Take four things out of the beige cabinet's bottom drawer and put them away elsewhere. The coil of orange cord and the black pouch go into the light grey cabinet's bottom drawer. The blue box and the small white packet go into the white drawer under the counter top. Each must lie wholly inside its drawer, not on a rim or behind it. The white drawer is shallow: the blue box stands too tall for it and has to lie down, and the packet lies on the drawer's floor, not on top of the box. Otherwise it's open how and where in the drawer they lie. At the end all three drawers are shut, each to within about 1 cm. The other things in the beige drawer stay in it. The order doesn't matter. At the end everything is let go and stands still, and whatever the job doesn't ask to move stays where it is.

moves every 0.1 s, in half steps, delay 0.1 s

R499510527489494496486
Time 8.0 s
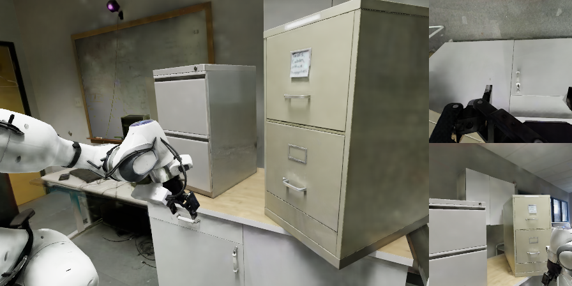C514 R471610429525595519419510557087e381526328

R498522554478486490486
R499524563476484489487
R500528583472484488485
R503532592471482487487
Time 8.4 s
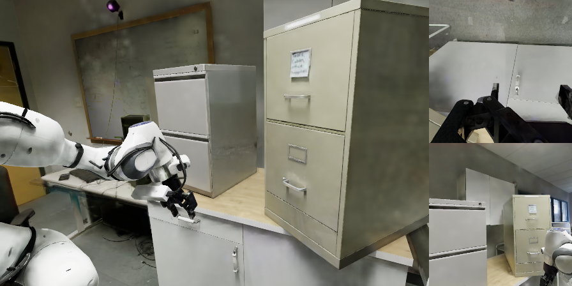C514 R469613435528595511415519550073e384522334

R505528587475484487487
R503532594476484485487
R502534596474482482490
R503532588478484484492
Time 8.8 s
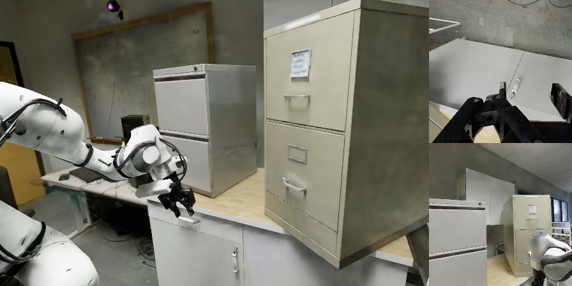C514 R468618446535594501413532537049e391516347

R501536592480482480493
R501538592480482478493
R501536585484484479494
R496540588487482478500
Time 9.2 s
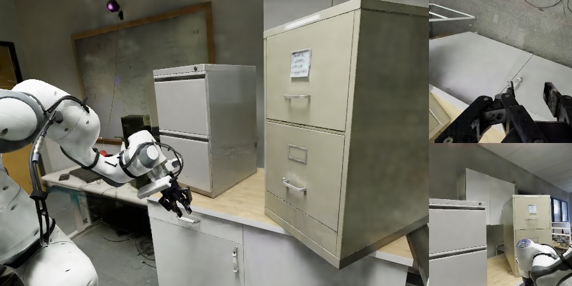C514 R466624457545589496414545523043e398514360

R496542590487480476500
R496538582489482477500
R489542583492482474500
R488544583493480472500
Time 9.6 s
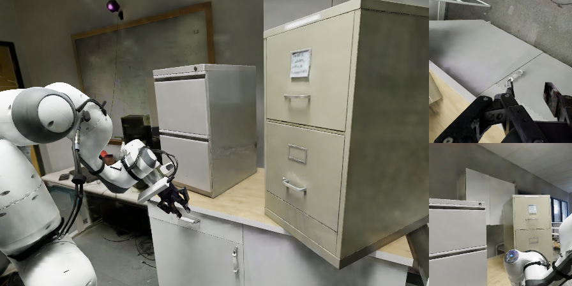C514 R464630468556583497418556510042e405514372

R489538573494484475500
R486542574497482473500
R484542579500480470500
R485536571501482475500
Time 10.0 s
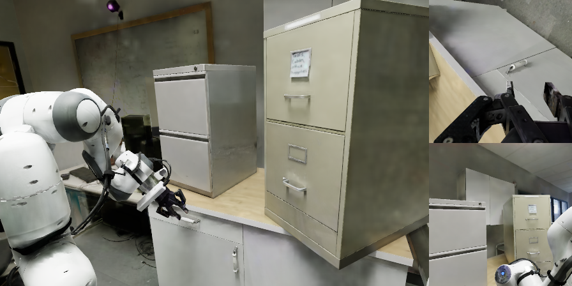C514 R461637478567574502426567499042e411516383

R478542573501480473500
R475544576504478470500
R480536569505482474500
R475542572506480472500
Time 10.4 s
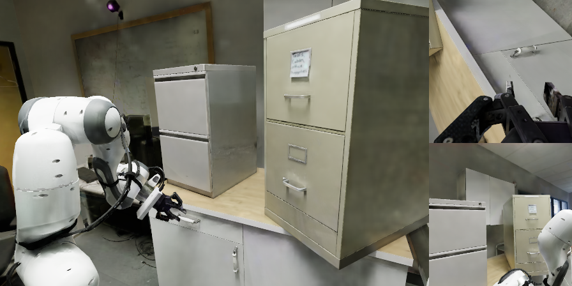C514 R458643487575565512436576491042e417520393

R475544576506478470500
R478536567507482475500
R475544570508480473500
R476546574508476471500
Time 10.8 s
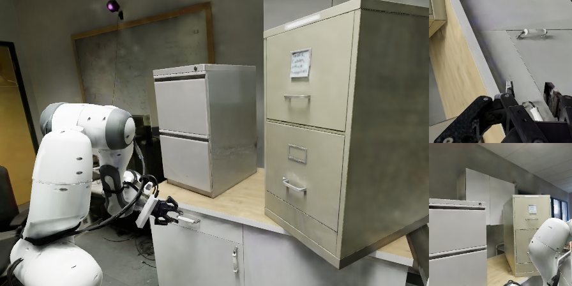C514 R454650495581554522448584485042e421526403

R482538564509480474500
R477546566509480474500
R475548572511476470500
R480538563509480476500
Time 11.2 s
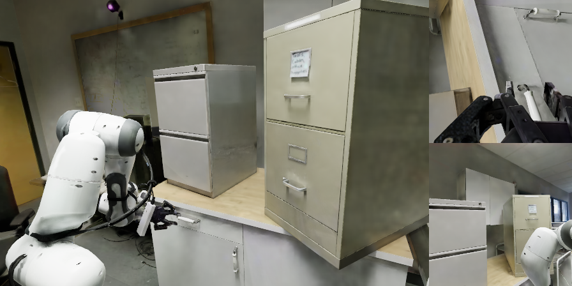C514 R450656503584542534462591482042e422533413

R478542562509480476500
R479538560511480476500
R481534559511480476500
R486526546509486482500
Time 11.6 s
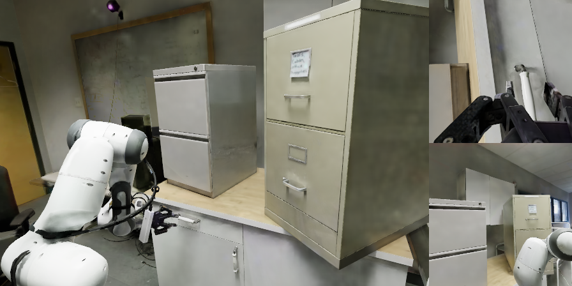C514 R446662511583532545475595480042e421541422

R488522540508490484500
R489514536509490486500
R490512535509490486500
R491510531508490488500
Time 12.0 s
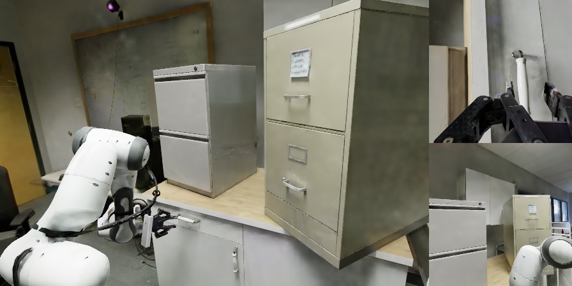C514 R444666515582525551482596481042e420547427

R492510527508492488500
R492508527508494490500
R493506525508494490500
R493506525508494490500
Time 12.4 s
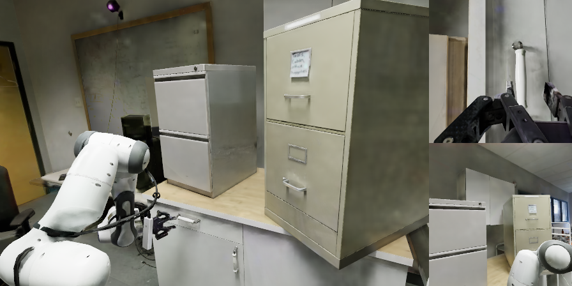C514 R443668518581521554487597481042e419550430

R495504521507494492500
R496502518506496494500
R500498513506498496500
R500494511506498496500
